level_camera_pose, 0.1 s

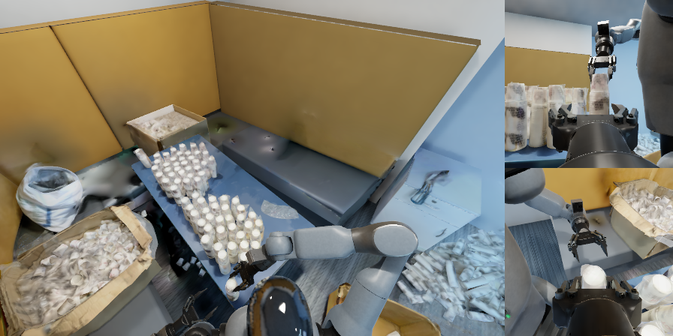R -82 955 237, -61 75 -26, -39 -1 92, 43. L -165 1012 205, 78 -17 61, 62 0 -79, 82. Camera 1143, 0 73 68, 100 0 0
R479739309439575474461499592043 L459753301578483561562500421082

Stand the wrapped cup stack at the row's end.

R482741308439575474461499592023 L456754299578487561562500421082
